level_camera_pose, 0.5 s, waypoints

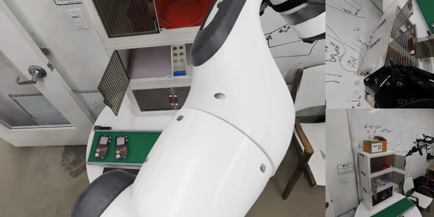R 176 393 534, -26 69 67, -78 26 -57, 0. Camera 1166, -13 84 53, 99 15 0
R544598383474569567422526443000

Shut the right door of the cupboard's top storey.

R539601387475571566422527443000
